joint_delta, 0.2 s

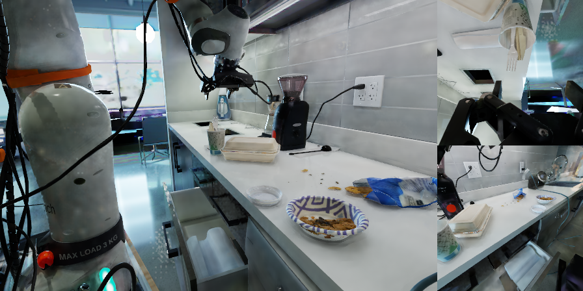R joints -1 -7 24 -127 59 139 -88, 526 324 260, 23 67 -71, -95 32 0, 82. Camera -13 -449 290, 55 80 -24, 82 -58 -4

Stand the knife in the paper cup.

done
